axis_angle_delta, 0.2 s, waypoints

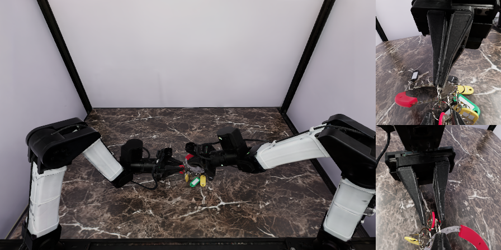R 270 -12 92, 24 84 -48, 96 -15 22, 2. L 272 31 66, 10 -98 -17, -98 -7 -17, 19. Camera -171 2 656, 76 0 -65, -1 -100 0

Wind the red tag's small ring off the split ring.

right position: 0.0 0.1 0.1; rotation: 0.61 -0.25 0.75 0.9; gripper: 0.0
left position: 0.2 -0.1 -0.3; rotation: 0.69 0.10 0.72 0.6; gripper: 1.8
